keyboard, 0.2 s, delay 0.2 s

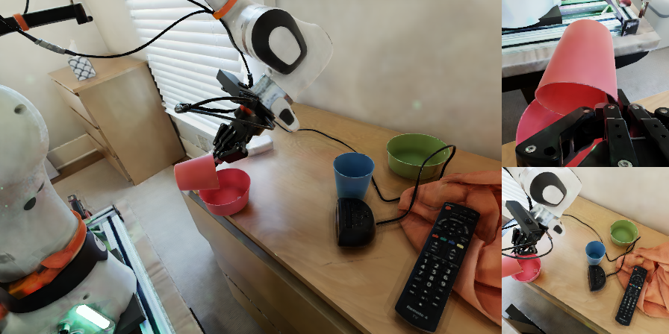R -153 353 485, -78 55 -30, -36 0 93, 5. Camera 441, -11 61 78, 98 18 0

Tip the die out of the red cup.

> r12 w1 i2 l8 x5
